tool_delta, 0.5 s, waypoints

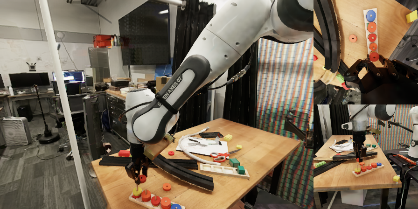R -68 420 501, 0 100 1, -55 1 -83, 37. Camera 512, -1 25 97, 100 2 0

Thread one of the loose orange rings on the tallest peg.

R487508513499501500464
